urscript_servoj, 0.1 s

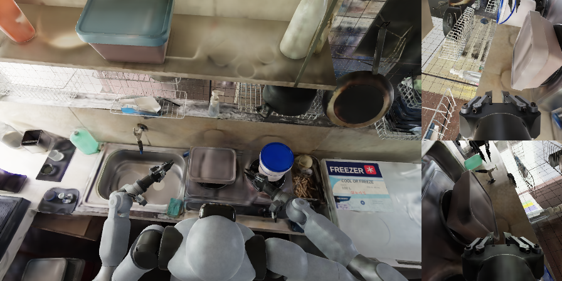R joints 14 -11 -72 135 1 13 2, 393 -144 270, 66 72 -20, 41 -12 90, 21. L joints 97 -57 -65 -125 17 -39 25, 400 235 285, 75 -66 0, -16 -18 -97, 20. Camera -81 17 1282, 53 3 -85, 8 -100 2
servoj([0.2410, -0.1972, -1.2610, 2.3532, 0.0228, 0.2316, 0.0385]) # right
rq_move(196) # right
servoj([1.6964, -1.0028, -1.1416, -2.1829, 0.2979, -0.6817, 0.4379]) # left
rq_move(197) # left

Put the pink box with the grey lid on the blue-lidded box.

servoj([0.1773, -0.0942, -1.3550, 2.2556, 0.0017, 0.2432, 0.1483]) # right
rq_move(199) # right
servoj([1.6917, -1.0942, -0.9863, -2.1457, 0.4700, -0.6703, 0.3615]) # left
rq_move(199) # left
